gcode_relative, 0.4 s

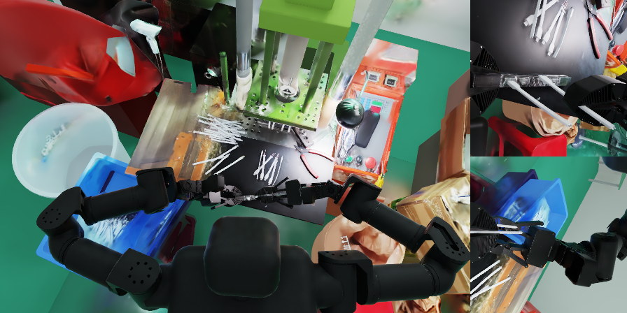R 276 -59 106, -2 95 -30, 93 13 34, 1. L 292 12 23, 5 -76 -64, -100 -6 0, 17. Camera 2 2 1146, 37 2 -93, 0 -100 -2

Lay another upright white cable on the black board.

T1 G91 G1 X40.1 Y-11.3 Z-9.5 A-25.6 B-12.8 C10.7 S0.0
T2 G91 G1 X-0.4 Y-0.1 Z0.0 A0.0 B0.0 C0.0 S0.0
